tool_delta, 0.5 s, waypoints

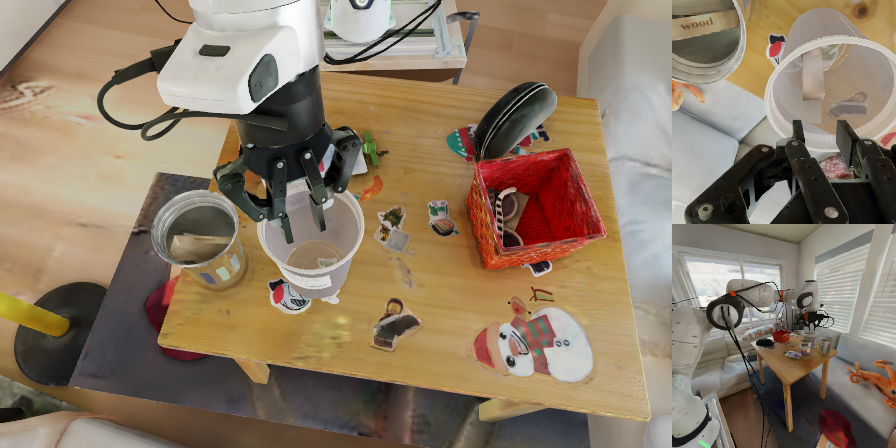R -38 393 204, 8 94 -33, 91 6 41, 32. Camera 557, -1 89 46, 100 1 0

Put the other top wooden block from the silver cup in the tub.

R525453474505503579499
